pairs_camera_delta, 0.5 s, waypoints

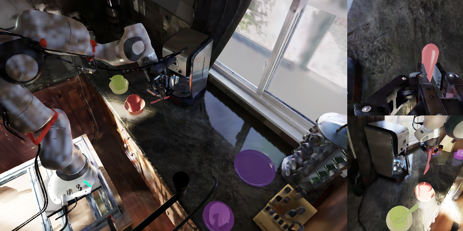R -52 -92 1028, 34 81 48, -61 58 -54, 18. Camera 915, 0 -65 -76

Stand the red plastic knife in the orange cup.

position x=-111 y=-66 z=+5 rotation rx=-8.2 ry=+6.8 rz=-13.8 grip=-18
